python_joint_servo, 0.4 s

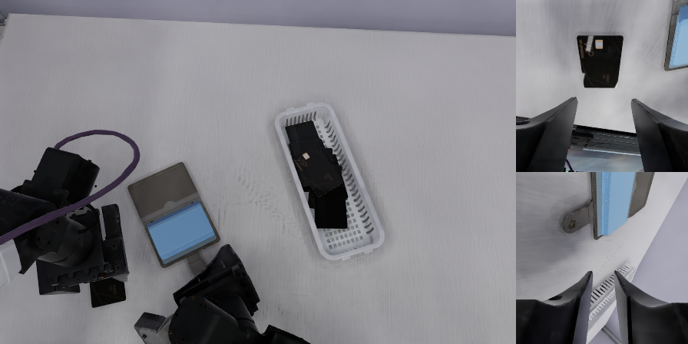R joints 65 106 58 3 26 -67, 276 53 61, 65 39 -65, 56 35 76, 28. L joints -13 89 59 -55 -2 -30, 243 241 60, 9 2 -100, 30 -95 1, 68. Camera 138 0 752, 38 2 -92, 5 -100 0
right.servo_j([1.132, 1.854, 1.004, 0.055, 0.457, -1.174])
right.gripper.move(0.028)
left.servo_j([-0.224, 1.562, 1.037, -0.957, -0.044, -0.517])
left.gripper.move(0.068)

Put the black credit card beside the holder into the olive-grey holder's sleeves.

left.servo_j([-0.173, 1.668, 1.003, -0.822, -0.021, -0.447])
left.gripper.move(0.074)
